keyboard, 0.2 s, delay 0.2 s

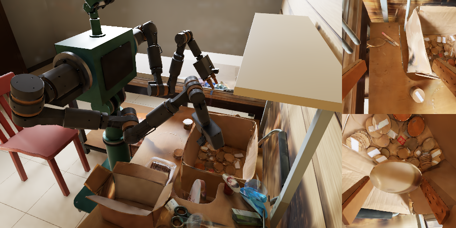R 173 623 691, 32 93 20, -42 -5 91, 49. L 224 528 1046, 51 80 -32, -39 -12 -91, 72. Camera 826, 0 56 83, 100 0 0

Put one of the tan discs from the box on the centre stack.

R> a50 r3 w28 k1 e8 x5 L> d2 f24 s54 i4 e8 j1
